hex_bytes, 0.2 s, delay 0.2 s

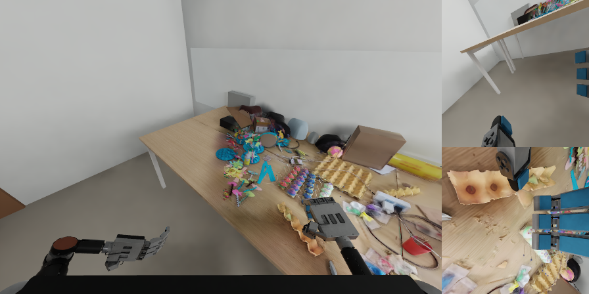R 395 638 318, 20 97 15, -53 23 -81, 18, tips -98 -67 135, -92 -101 129, -64 -112 121, -38 -127 118. L -432 822 333, -28 37 88, 96 5 28, 144, tips -104 36 147, -157 205 127, -127 221 126, -95 235 127. Base. Camera 729, 0 58 81, 100 0 0

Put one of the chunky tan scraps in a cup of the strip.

8108A883279586B7DCE0780080080080880C7F880080080080080080080080080080080080000E800800800800800800800800800800800800800800800
